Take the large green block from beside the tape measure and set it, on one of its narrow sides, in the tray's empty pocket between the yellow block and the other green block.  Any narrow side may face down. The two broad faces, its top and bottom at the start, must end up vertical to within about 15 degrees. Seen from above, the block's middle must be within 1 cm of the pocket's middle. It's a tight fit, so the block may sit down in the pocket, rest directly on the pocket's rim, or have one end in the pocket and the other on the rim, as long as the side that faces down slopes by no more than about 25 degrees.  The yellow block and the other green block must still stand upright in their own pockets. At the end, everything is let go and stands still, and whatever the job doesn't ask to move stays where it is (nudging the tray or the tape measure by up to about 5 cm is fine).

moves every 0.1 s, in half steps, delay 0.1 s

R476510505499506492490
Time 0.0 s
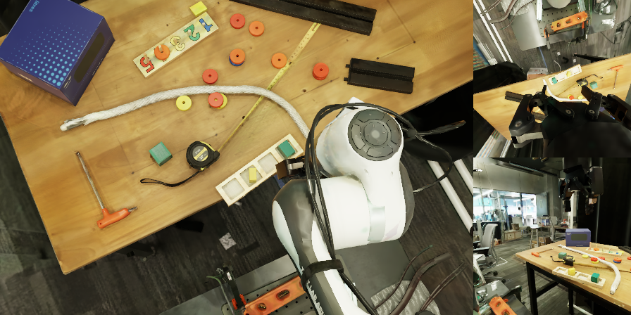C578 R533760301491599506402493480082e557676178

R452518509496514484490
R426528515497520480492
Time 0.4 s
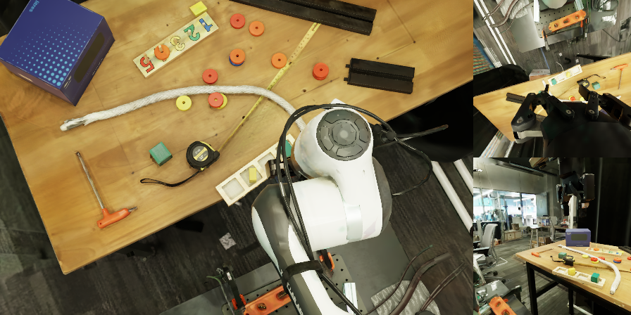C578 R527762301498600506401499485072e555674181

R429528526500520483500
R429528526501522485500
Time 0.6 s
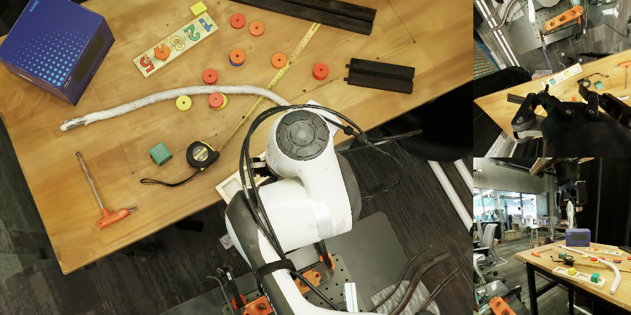C578 R520765302504600505401505490072e552672185

R428530529501522487500
R419532528503524484500
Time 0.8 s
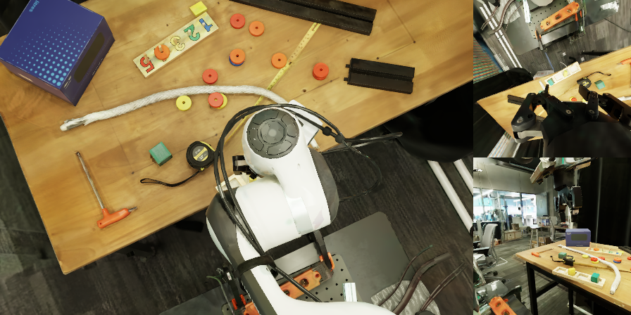C578 R515768303508600505400508495072e549670189

R431526528503520486500
R429530528505520485500
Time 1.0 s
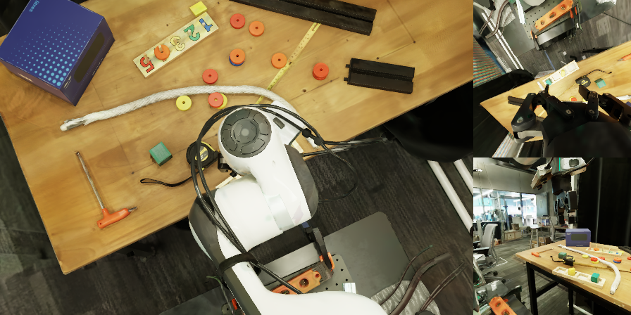C578 R509770304511599505401511500072e547668194

R428532531508522486500
R420534532508524486500
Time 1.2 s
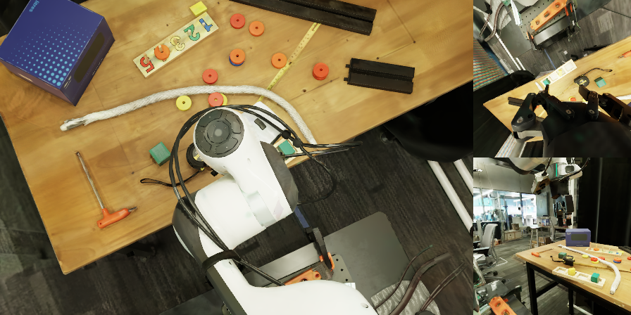C578 R504772304515599505401515504072e544667198

R434530529507520489500
R433532531508520488500
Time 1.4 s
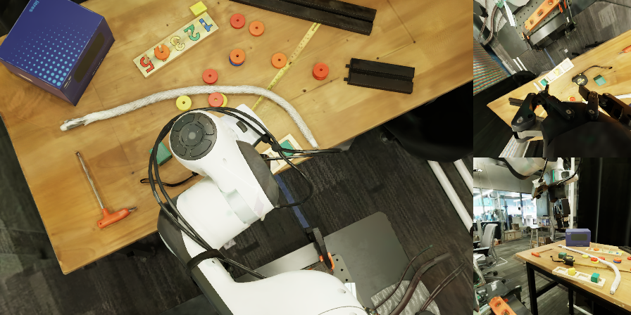C578 R498775305518598506402518509072e541666203

R432534534511522489500
R421538536513524489500
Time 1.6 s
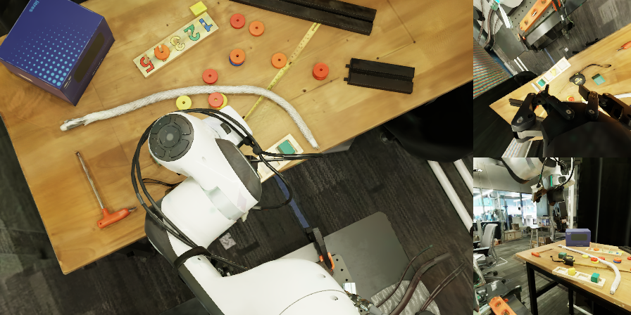C578 R493777306521597507403520514072e539665208

R432532530510520492500
R428536531510520492500
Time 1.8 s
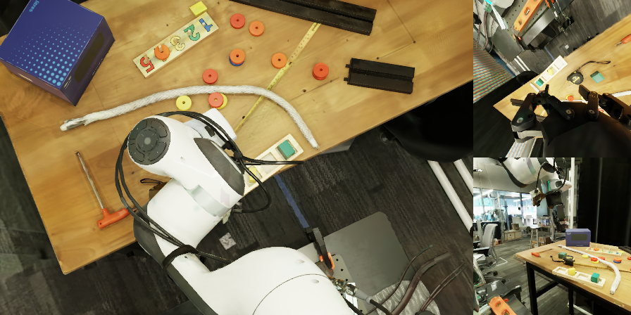C578 R488780307525597509405522519072e536665213

R426538532512524493500
R418544533516526492500
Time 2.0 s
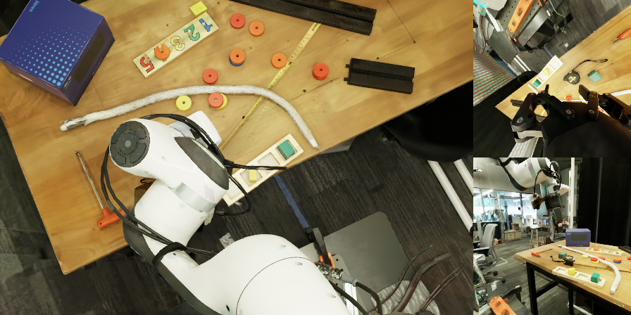C578 R483782308527596510406524524072e534665218

R431538528512522493500
R429542526514524493500
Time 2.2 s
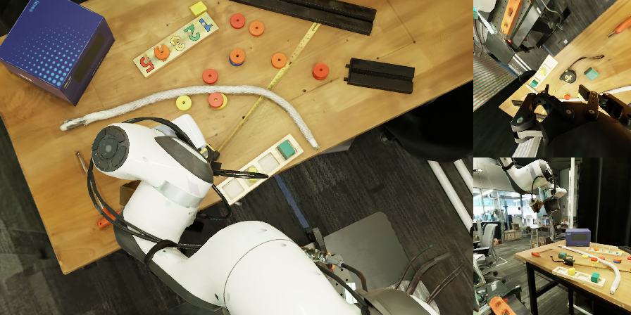C578 R477785310529595513408524530072e532666224

R429542528516526492500
R422546527520530490500
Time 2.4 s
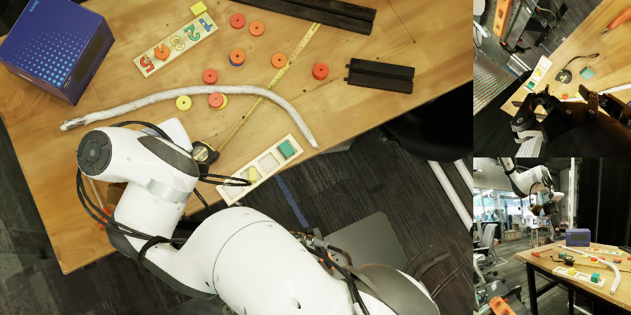C578 R472788311531594515410524536072e529667231

R437536519514522493500
R435542520519526493500
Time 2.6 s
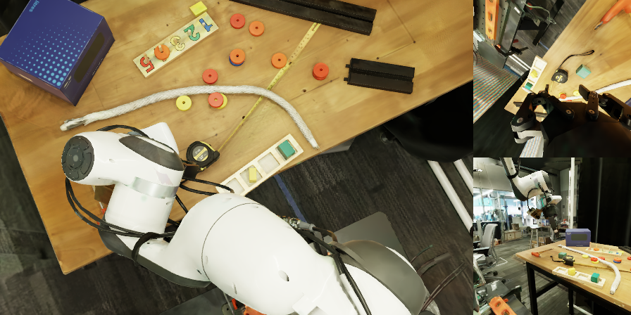C578 R466792313534592518413523544072e526669239

R436544524523530494500
R443538523523528494500
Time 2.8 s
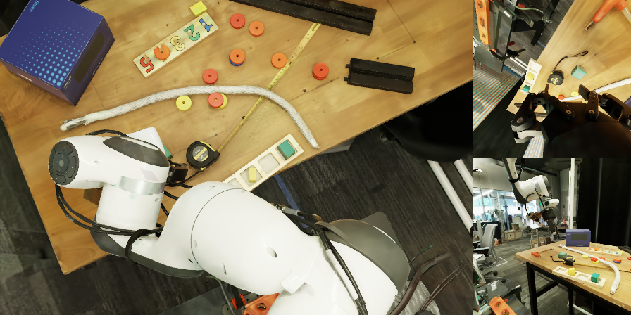C578 R463795313535591520415523548072e524671243

R444544521527528492500
R453544522530528493500
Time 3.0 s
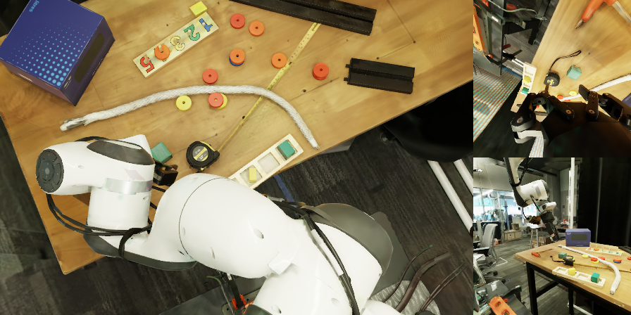C578 R458798314538590523419520554072e521674248

R460540524528528494500
R470538522528526494500
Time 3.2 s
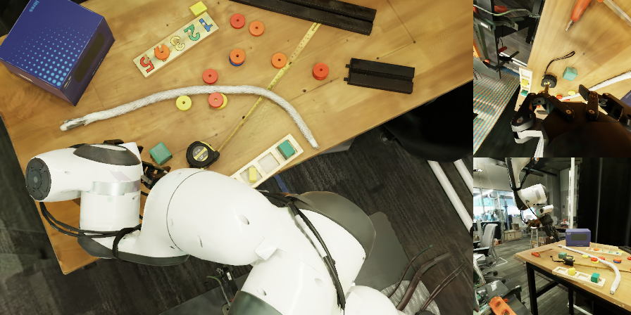C578 R455801315540587527422517561072e517677252

R478530521528524494500
R484524521526522495500
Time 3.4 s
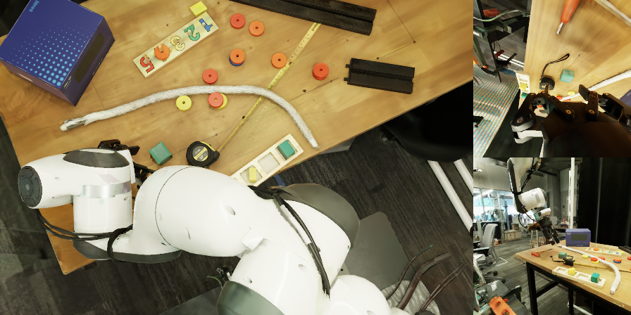C578 R453804316543585530426514566072e514680255

R487518518522520496500
R491512516518516496500
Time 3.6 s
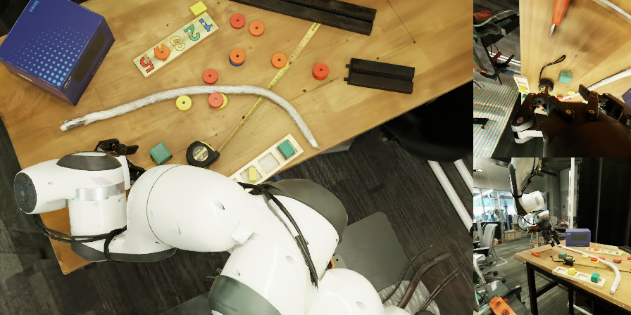C578 R451807316545583532430511570072e511682256

R497510516518514496500
R500510517520514497500
